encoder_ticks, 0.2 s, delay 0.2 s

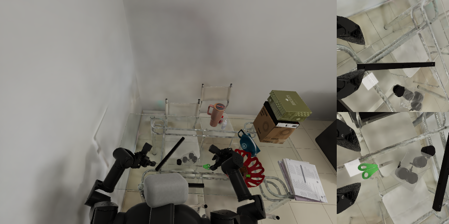R joints -31 -44 24 -89 19 37 78, 519 -333 105, 21 31 -93, 92 -39 8, 68. L joints -30 29 -19 -113 59 89 17, 500 131 135, 48 -32 -82, -55 -83 1, 55. Camera -119 -22 1303, 70 3 -71, 6 -100 1
1699,1542,2319,1030,2259,2473,2940,68,1712,2382,1834,760,2719,3058,2244,55

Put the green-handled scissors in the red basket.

1583,1584,2423,1212,2299,2334,2976,68,1712,2382,1834,760,2719,3058,2244,55
